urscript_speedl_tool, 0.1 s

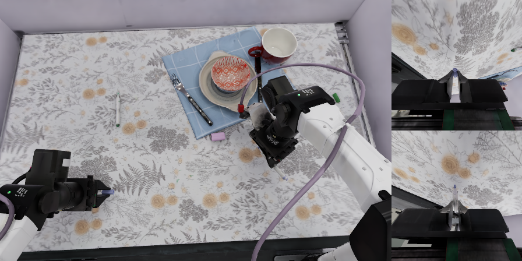R 208 676 140, -11 99 -13, 78 17 60, 11. L -238 685 57, 8 99 14, 0 -15 99, 11. Camera 746, 0 95 32, 100 0 0

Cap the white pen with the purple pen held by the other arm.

speedl(in_tool([0.038, -0.141, 0.016, 0.28, -0.02, -0.10]), a=5) # right
rq_move(255) # right
speedl(in_tool([-0.054, 0.048, -0.010, -0.27, -0.14, 0.33]), a=5) # left
rq_move(255) # left
